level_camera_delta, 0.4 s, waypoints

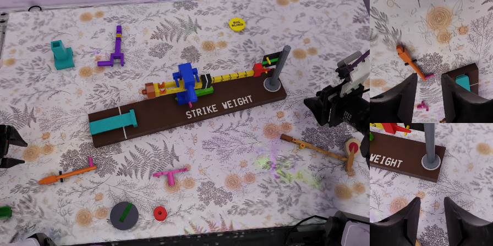R 290 685 382, -48 37 79, 85 0 52, 34. L -377 710 258, 0 98 18, 4 -18 98, 31. Camera 813, -1 91 42, 100 1 0

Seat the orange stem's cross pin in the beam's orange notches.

R498501490515503508501 L523542458483464469501
